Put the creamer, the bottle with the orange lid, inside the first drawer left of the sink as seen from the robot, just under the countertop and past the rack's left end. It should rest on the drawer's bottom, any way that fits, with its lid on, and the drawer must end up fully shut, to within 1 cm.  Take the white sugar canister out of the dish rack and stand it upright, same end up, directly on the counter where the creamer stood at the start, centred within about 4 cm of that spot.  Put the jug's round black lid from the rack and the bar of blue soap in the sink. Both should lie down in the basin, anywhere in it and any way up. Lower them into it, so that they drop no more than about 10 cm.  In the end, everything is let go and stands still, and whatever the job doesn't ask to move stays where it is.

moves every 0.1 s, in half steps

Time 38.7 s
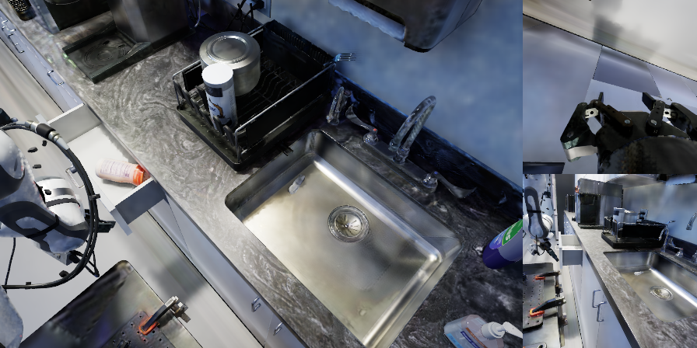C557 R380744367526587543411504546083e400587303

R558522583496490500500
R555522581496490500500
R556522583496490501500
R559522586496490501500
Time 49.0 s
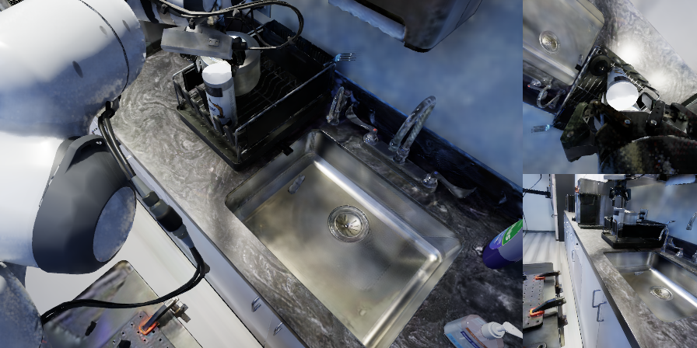C557 R475642412503599513402500520083e445568287

R505538513
R505530513
R505526513
R505524513
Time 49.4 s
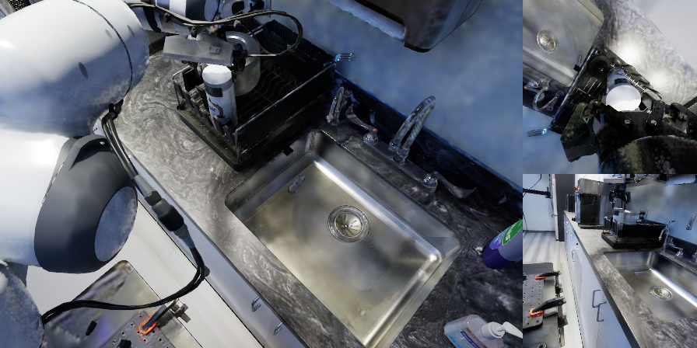C557 R474645412503599513402500520083e445568288

R505526513
R505528513
R506528515
R506524515
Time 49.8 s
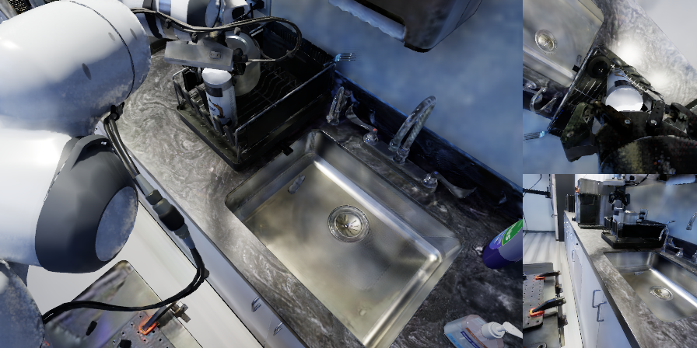C557 R474648412503599513402500520083e445568288

R506518515
R506514515
R508510514
R508508514
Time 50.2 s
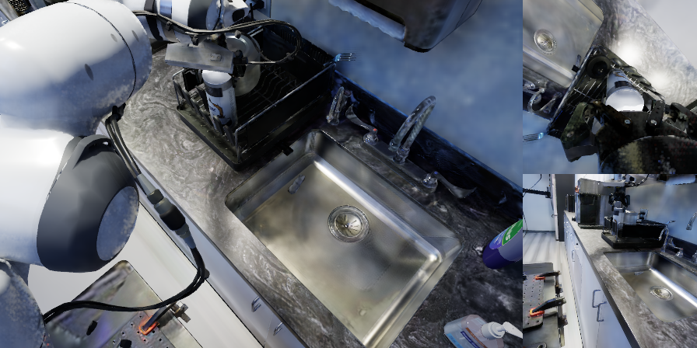C557 R474649412503599513402500520083e445568288

R506508515502500499460
R506508515502500499460
R505508513502500499460
R504506511502500499460
